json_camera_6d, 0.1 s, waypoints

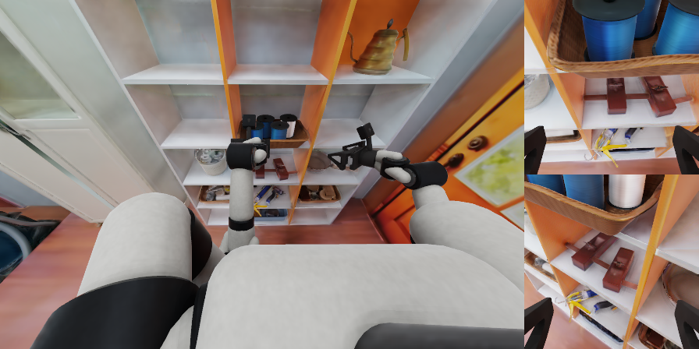R 297 -87 573, -52 -29 80, 83 -40 39, 89. L -40 -109 576, 2 -28 96, 100 2 -2, 89. Base. Camera 148, 0 -70 -72
{"right": {"position": [0.297, -0.087, 0.573], "rotation": [-0.209, -0.867, -0.452, 0.830, -0.402, 0.387], "gripper": 0.089}, "left": {"position": [-0.040, -0.109, 0.576], "rotation": [0.015, -0.961, -0.278, 1.000, 0.021, -0.018], "gripper": 0.089}, "base": [0.000, 0.000, 0.000]}

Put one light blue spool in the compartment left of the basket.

{"right": {"position": [0.297, -0.087, 0.572], "rotation": [-0.211, -0.867, -0.451, 0.829, -0.403, 0.388], "gripper": 0.089}, "left": {"position": [-0.039, -0.109, 0.576], "rotation": [0.015, -0.960, -0.278, 1.000, 0.020, -0.014], "gripper": 0.089}, "base": [0.010, 0.001, 0.000]}
